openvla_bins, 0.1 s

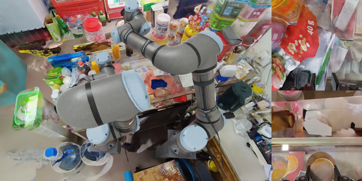R -53 -418 1094, -10 14 98, 97 -22 13, 39. L -175 -30 1043, -1 46 89, 95 -28 16, 30. Camera 994, 1 -46 -89

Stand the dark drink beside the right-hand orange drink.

128 128 128 128 128 128 0 128 128 128 128 128 128 89
